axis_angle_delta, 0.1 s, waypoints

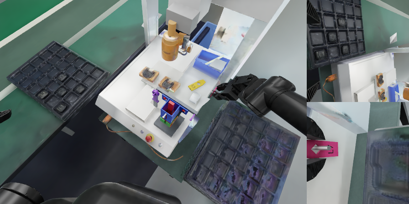R 632 -217 5, 33 34 -88, -92 33 -21, 33. L 262 550 204, 71 -38 -58, -47 -88 1, 94. Camera 160 -9 711, 42 12 -90, 26 -96 0

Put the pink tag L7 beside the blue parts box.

right position: 0.3 0.3 0.0; rotation: 0.15 -0.04 -0.99 0.4; gripper: 2.4
